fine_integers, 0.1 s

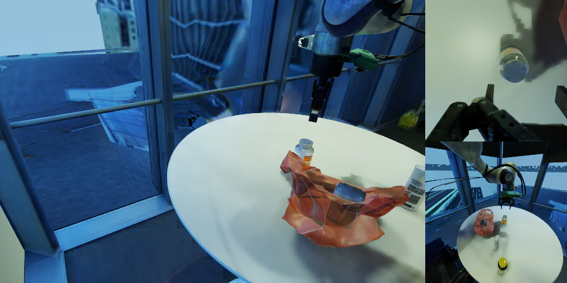R 705 -37 183, 0 -1 -100, -58 81 -1, 72. Camera 299 555 448, 74 -47 -48, -52 -85 4
70547,-3677,18296,9602,-29860,145,7226

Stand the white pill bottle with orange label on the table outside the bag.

70709,-3669,18129,9565,-29884,130,7188
